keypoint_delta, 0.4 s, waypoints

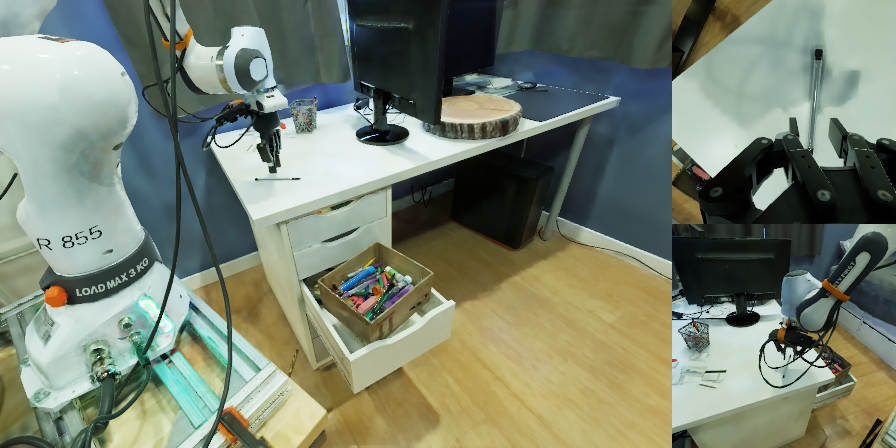R -211 383 872, 0 100 -2, 13 2 99, 36. Camera 432, -5 57 82, 100 9 0

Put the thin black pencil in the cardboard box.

R499539506499501508500500499
